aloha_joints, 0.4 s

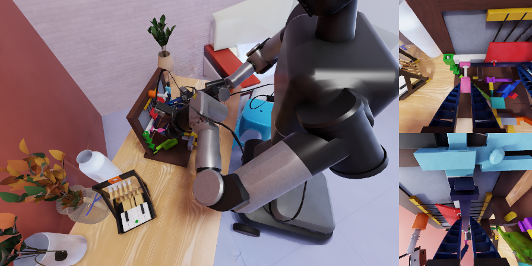R joints -27 -37 53 -85 -76 -26 -35, 510 -42 200, 86 51 -2, -3 1 -100, 15. L joints -51 41 -56 -117 16 88 17, 469 90 204, 70 -1 -71, -2 -100 0, 20. Camera 220 458 796, 13 -55 -83, -97 -22 -1
[-0.897, 0.715, -0.985, -2.041, 0.271, 1.542, 0.296, 0.19, -0.465, -0.647, 0.932, -1.490, -1.320, -0.452, -0.607, 0.15]

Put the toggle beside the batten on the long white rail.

[-0.902, 0.714, -0.985, -2.024, 0.274, 1.531, 0.301, 0.13, -0.465, -0.647, 0.932, -1.489, -1.320, -0.452, -0.607, 0.00]
